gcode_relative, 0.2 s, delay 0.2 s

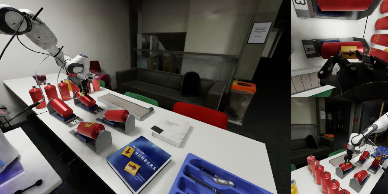R 553 256 141, -4 30 -95, -9 95 30, 57. Camera 107 -782 570, 72 56 -41, 62 -79 2

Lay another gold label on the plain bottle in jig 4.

G91 G1 X0.7 Y0.1 Z0.3 A0.0 B0.0 C0.0 S16.1
